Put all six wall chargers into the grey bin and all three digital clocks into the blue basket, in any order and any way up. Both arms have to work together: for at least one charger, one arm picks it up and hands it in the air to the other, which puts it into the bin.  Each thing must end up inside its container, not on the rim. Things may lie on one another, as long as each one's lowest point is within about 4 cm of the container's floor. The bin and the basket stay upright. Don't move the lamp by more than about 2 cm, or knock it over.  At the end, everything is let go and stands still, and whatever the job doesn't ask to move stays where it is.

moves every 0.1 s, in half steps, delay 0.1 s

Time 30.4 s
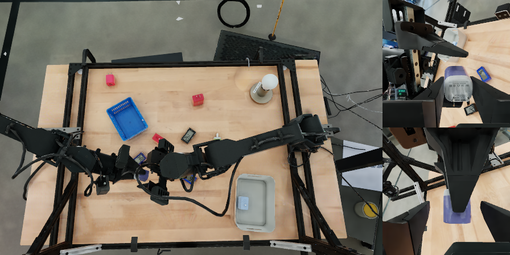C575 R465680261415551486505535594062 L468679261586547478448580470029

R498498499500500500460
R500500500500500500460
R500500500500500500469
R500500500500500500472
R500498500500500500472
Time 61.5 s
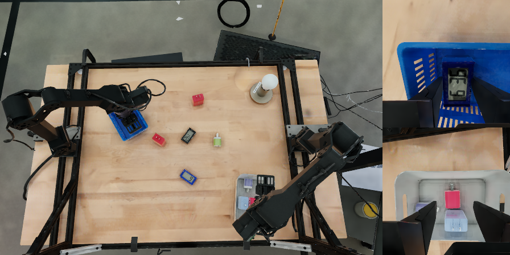C575 R565717241526597500491502400044 L436740328488598515553519417034

L500506500499502502510
L500500500500500500508
hold
hold
hold
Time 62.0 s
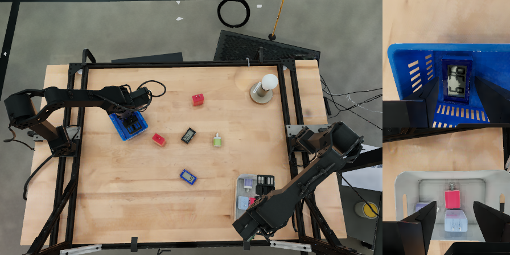C575 R565717241526597500491502400044 L436742327488598515552519417043

L500468500
L502436501
L500420500
L500420500
L500446500500500500516
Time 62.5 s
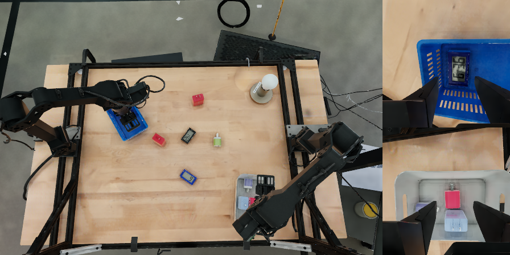C575 R565717241526597500491502400044 L436732328488598515552519417043

L500472500500500500516
L500492500500500500510
hold
hold
hold
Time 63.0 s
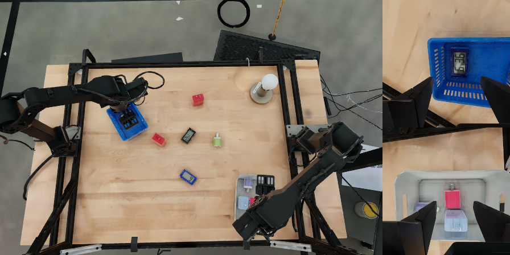C575 R565717241526597500491502400044 L437725328488598515552519417058

L509500500
L540498500503494495500
L579496499505488489500
L614500490505482485500
L641504476505478480500
L655512461506476479500
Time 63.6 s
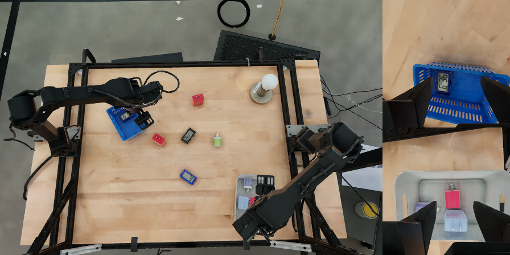C575 R565717241526597500491502400044 L454725326494598518560518422058

L659520445503474477500
L654526429501474476500
L636530422498476477500
L614532423496480480500
L582528438498484486500
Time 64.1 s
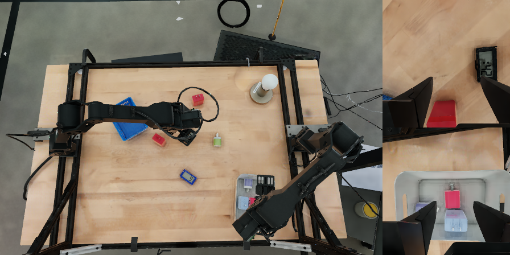C575 R565717241526597500491502400044 L491731310509598520578506437058

L549518460497490492500
L520508483
L503502499
hold
hold
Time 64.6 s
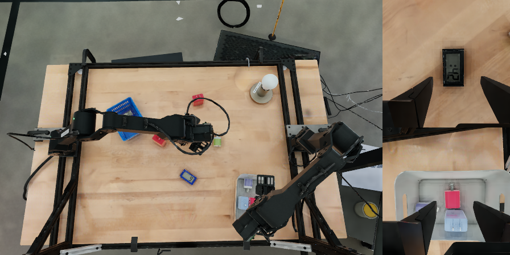C575 R565717241526597500491502400044 L499735303512597519582501442058

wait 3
L503512504
L505522509
L505530512
L505530509
L503526508
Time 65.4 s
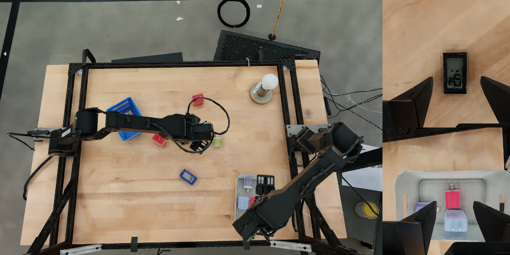C575 R565717241526597500491502400044 L500739305512597519582501442058

L503522508
L504520506
L503520504
L503518504
L500510500500500500460
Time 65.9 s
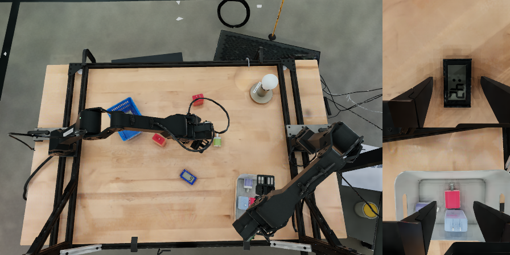C575 R565717241526597500491502400044 L501743306512597519582501442058

L500504500500500500460
L500502500500500500460
L500500500500500500467
L500502500500500500467
L500502500500500500467
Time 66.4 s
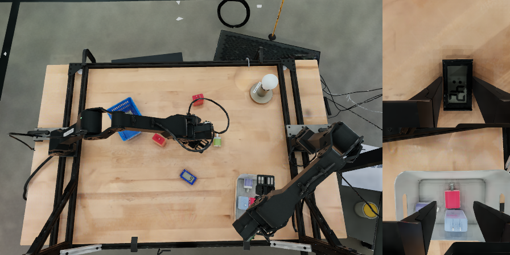C575 R565717241526597500491502400044 L501745306512597519582501442034

L498472499
L500440500
L503452499
L498482499
hold
hold
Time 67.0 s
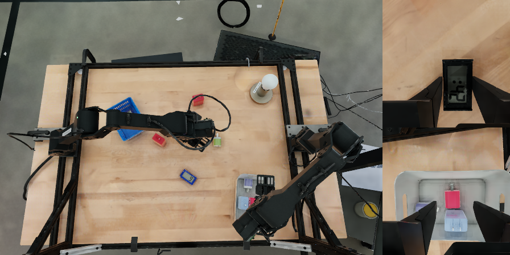C575 R565717241526597500491502400044 L501737306512597519582501442034

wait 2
L494498504501502503490
L473490514500506504490
L445476526496512507490
L416466534495518511490
L394462534493520514490
L375464532490524515490
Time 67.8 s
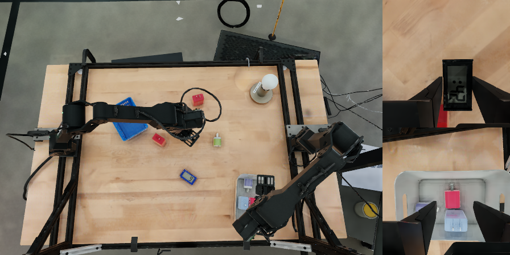C575 R565717241526597500491502400044 L489732312508598516576504435034

L362470526488524514490
L359478515487526513490
L362484503486524511490
L375492496488522507490
L394498490488518505490
